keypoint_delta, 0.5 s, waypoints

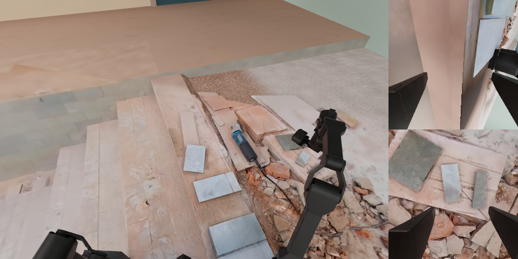R 521 716 526, 25 94 23, 66 1 -75, 69. L 37 812 63, 77 63 9, 61 -78 17, 86. Camera 828, -1 73 69, 100 1 0

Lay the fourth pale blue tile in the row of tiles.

R500500500497499504503500497 L516494581491522523470515518
